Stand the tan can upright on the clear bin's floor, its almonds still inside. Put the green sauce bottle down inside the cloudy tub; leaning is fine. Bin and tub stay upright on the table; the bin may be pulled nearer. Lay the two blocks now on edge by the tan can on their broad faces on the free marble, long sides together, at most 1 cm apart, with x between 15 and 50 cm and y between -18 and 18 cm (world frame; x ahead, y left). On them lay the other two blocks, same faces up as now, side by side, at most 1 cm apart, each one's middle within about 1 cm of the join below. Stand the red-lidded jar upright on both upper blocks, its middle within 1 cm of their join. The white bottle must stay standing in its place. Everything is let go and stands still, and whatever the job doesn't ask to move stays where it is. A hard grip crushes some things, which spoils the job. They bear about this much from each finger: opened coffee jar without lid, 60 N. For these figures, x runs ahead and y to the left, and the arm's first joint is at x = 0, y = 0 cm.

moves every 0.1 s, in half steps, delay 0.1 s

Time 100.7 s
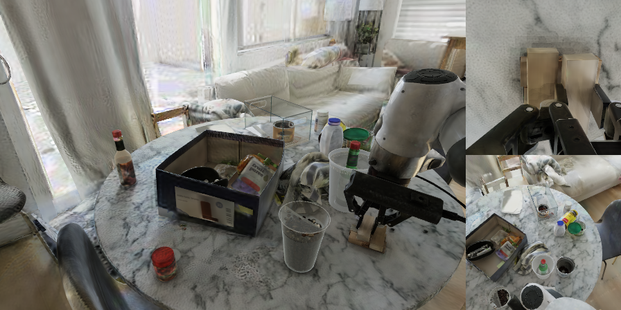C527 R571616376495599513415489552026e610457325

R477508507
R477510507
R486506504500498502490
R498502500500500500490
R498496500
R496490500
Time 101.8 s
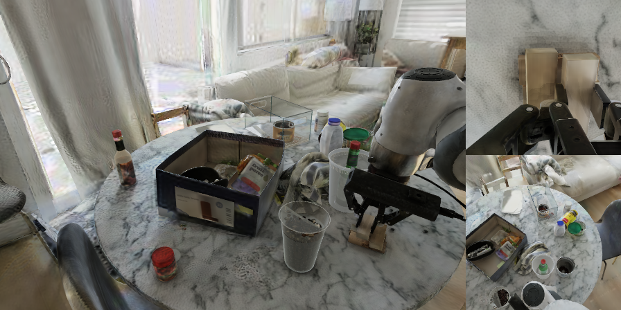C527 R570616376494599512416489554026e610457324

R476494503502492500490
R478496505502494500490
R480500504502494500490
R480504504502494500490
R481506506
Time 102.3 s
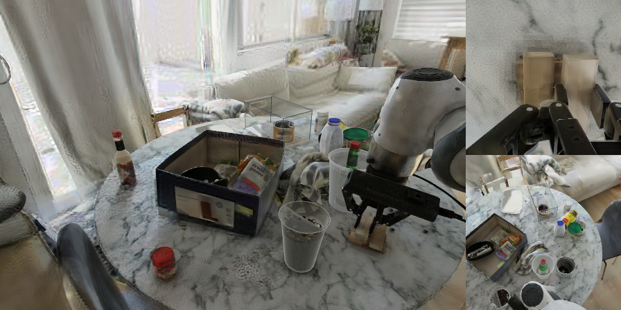C527 R570616376494599512416489553026e609457324

R481508510
R479506513
R477504513
R475500511
R473498511
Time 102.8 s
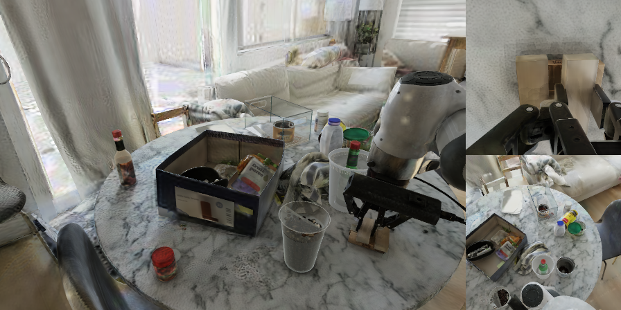C527 R570617375495599511415490552026e609458326

R475496511
R475496511
R479498509
R485500506
R492500503
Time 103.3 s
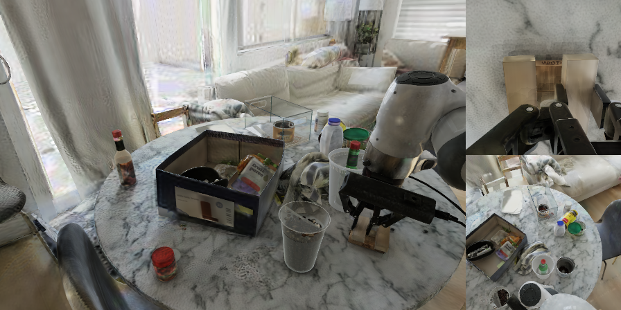C527 R568617376495599513415489551026e609458327

hold
hold
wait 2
R508500497
R513500494500498500490
R511502495
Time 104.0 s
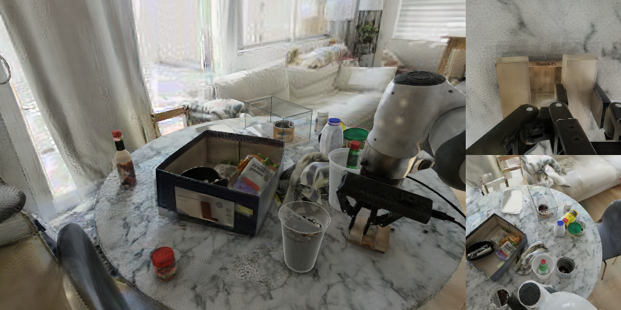C527 R567617377494599513415489551026e608459328

R509506493
R507510493
R505512493
R502510498500500500514
R498506500500500500509
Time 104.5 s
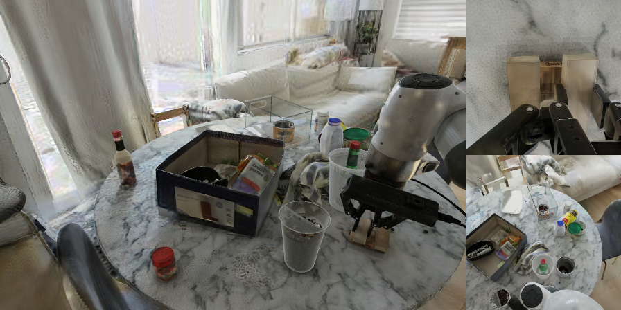C527 R569618376494599513414488550026e609459329

R496504502500500500509
R496502502
R496492502
R498482502
R500472500
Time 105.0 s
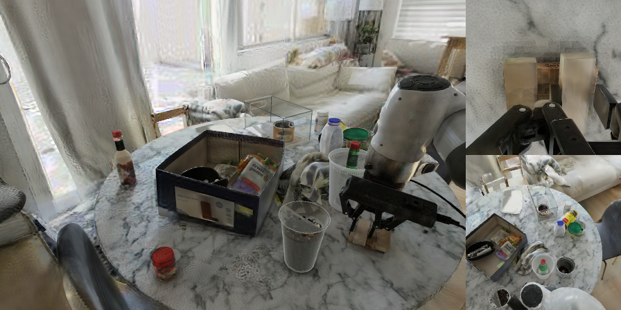C527 R568618377494599512415488551035e608459329

R505462495
R517458492
R523458487501496496500
R526468483499494492500
R528478478497494490500
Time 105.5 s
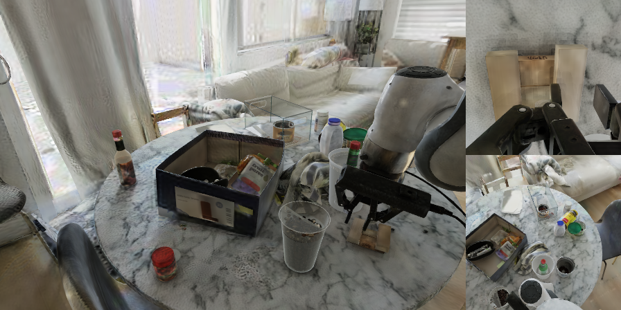C527 R566614378492599513415487551035e608458324

R534488480494496487540
R536494479494496487540
R536498481494496487540
R536500483494494485540
R537506485494496485534
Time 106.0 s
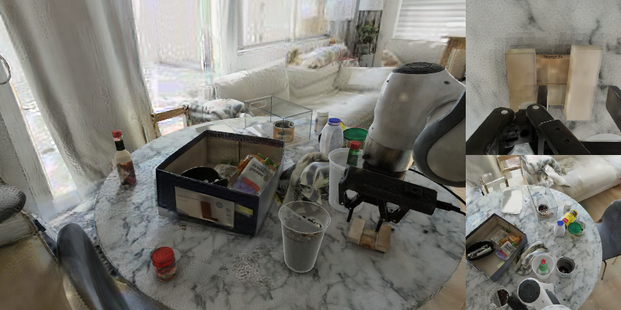C527 R570614376498600509413494550064e609457321

R533510490494496485525
R525514493495498489517
R518518496497500490508
R512522497497500494500
R510522499497502494500
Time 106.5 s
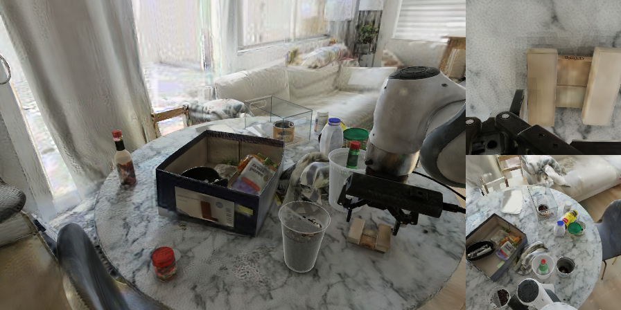C527 R573616374503600508412499548089e609457322

R508522501
R506522501
R506522501
R506516503
R506510503
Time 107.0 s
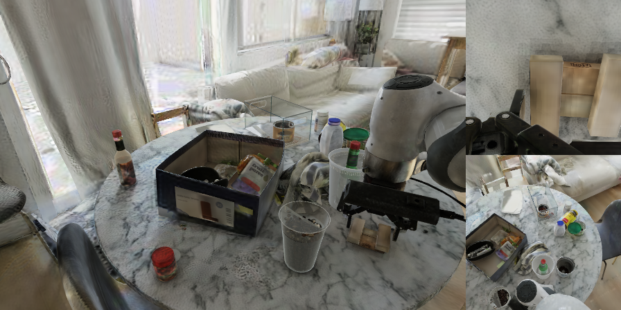C527 R573620374505600507413501548089e608458327

R504506503
R504502501
R504502501
R506500501
R506500501
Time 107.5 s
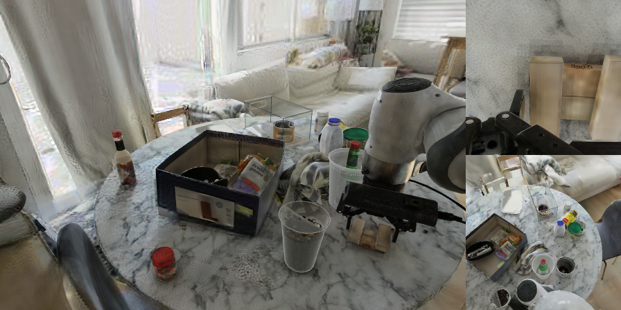C527 R573621374505600507413501549089e607459328

R504500501
hold
hold
hold
hold
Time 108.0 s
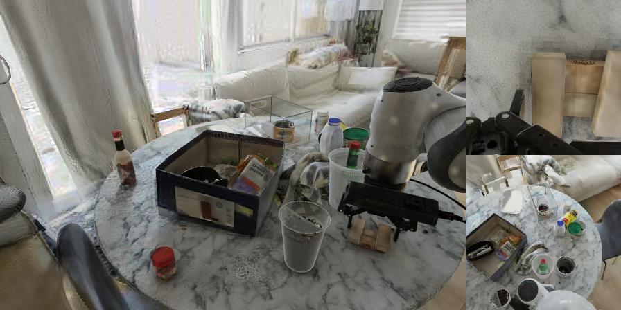C527 R574621375505600507413501549089e607459328

hold
hold
hold
hold
hold
R502494498500498500460
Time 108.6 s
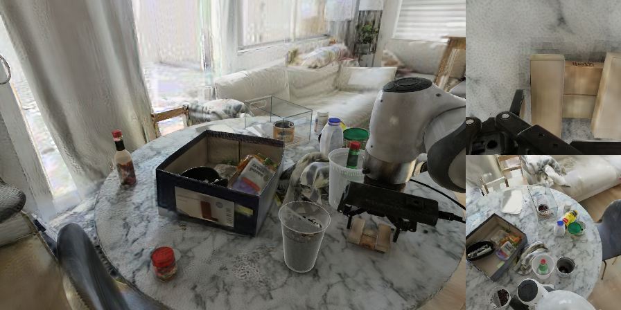C527 R574621374505600507413501549089e607459328

R502488498500498500460
R502488500500500500460
R502488500500500500460
R504488498500502500460
R504490498500502500460
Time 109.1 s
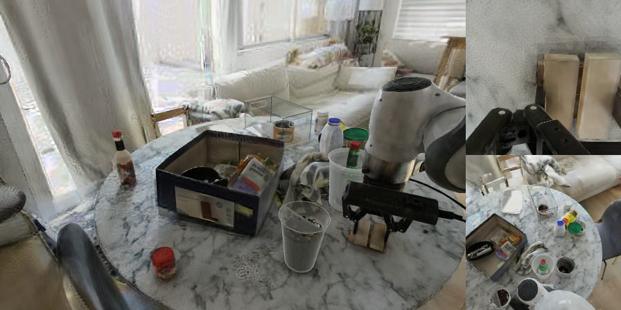C527 R573620375504600507412501548054e607459328

R505492495500502500460
R505492495500502498460
R506492497500502500521
R504492500502500498521
R504494500502500498521
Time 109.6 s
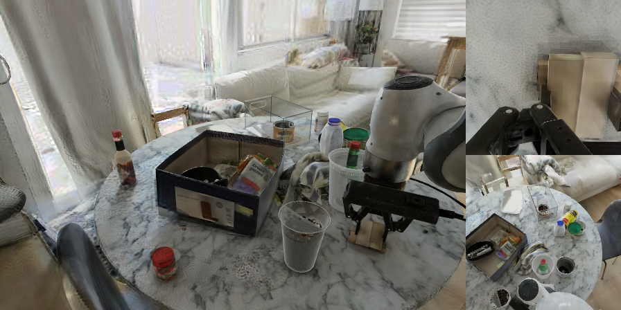C527 R574620374504600506413500549054e608459327

R502496500500500498513
R500474500500500498505
R498452500
R478424505500494500500
R463406509502486500500
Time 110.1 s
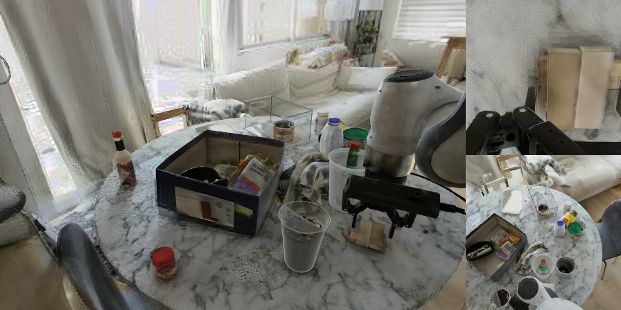C527 R573615375505600505413502549071e610457320

R445402509500480502500
R435406510500476502500
R427416511498474502500
R425426511498472502500
R421434510496472500500
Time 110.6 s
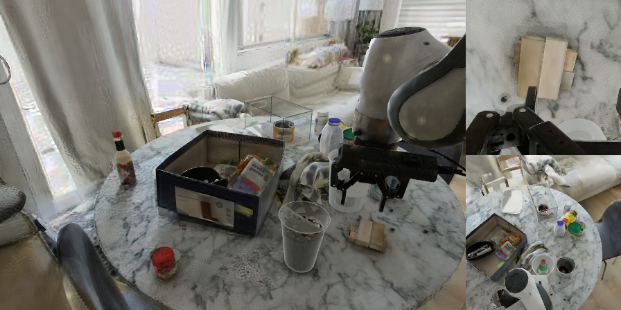C527 R564600376503600507407501538071e615454306

R418440508494470501500
R412446503494468501500
R407452499494468501500
R403462494494466501500
R398472490494466501500
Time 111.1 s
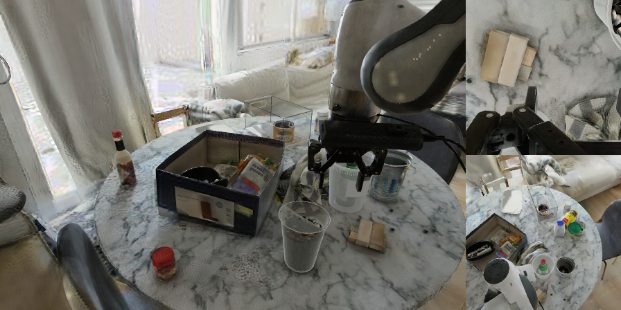C527 R549587375502600506401501516071e617454303

R396484489492464501500
R392496487492464499500
R390508487492462499500
R388516488492462497500
R388524488492462497500
